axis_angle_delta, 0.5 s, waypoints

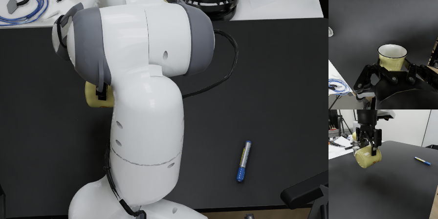R 523 101 142, -3 9 -100, -99 11 4, 82. Camera -409 -29 1241, 61 -2 -79, -3 -100 0

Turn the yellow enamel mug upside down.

position: 1.1 0.1 0.3; rotation: 0.99 -0.16 -0.02 41.6; gripper: 4.2
